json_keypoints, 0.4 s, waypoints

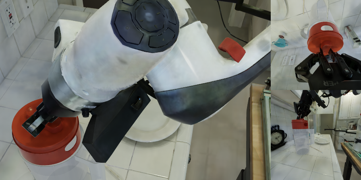R 605 258 282, 57 -17 -80, 31 95 2, 26. Camera 370 564 732, 14 -66 -74, -98 -20 0
{"arm": {"points": [536.3, 278.1, 378.2, 597.6, 235.8, 281.4, 612.0, 279.4, 282.4]}}

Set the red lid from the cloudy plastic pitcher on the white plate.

{"arm": {"points": [538.4, 277.7, 397.1, 602.3, 246.4, 299.9, 608.6, 265.7, 300.0]}}
